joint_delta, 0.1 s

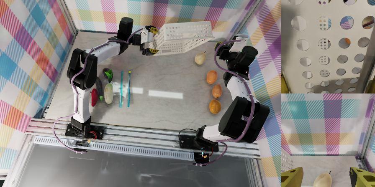R joints -17 80 52 20 -21 -1, 447 -383 282, 99 5 -13, 5 -100 -2, 60. L joints -23 117 93 8 56 44, 456 -35 250, 17 -97 -16, -88 -7 -48, 88. Camera -185 3 860, 47 3 -88, 10 -100 2

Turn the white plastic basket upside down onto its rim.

R464449496244589471501 L489472414573456686459
